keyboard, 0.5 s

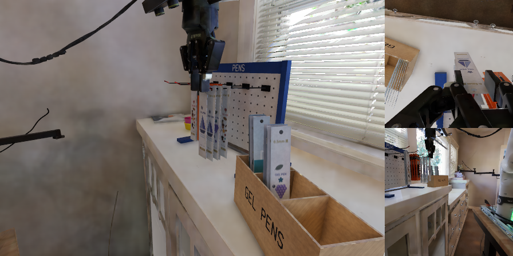R 16 36 471, 0 100 -1, -51 1 86, 33. Camera 272, 0 27 96, 100 0 0

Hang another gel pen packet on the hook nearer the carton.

> d5 f3 w3 x14
